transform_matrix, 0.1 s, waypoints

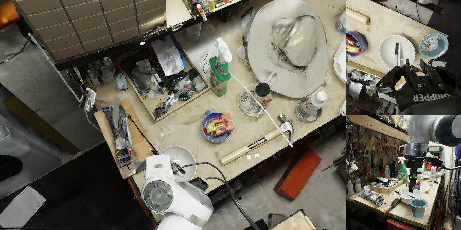R 466 112 111, 18 -12 -98, -36 92 -18, 36. Camera 328 157 1273, 26 -15 -95, -49 -87 0
matrix: -0.916 -0.358 0.178 0.466 -0.381 0.917 -0.118 0.112 -0.121 -0.176 -0.977 0.111; gripper: 0.036

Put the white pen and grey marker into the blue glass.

matrix: -0.907 -0.394 0.149 0.507 -0.401 0.916 -0.013 0.092 -0.132 -0.071 -0.989 0.104
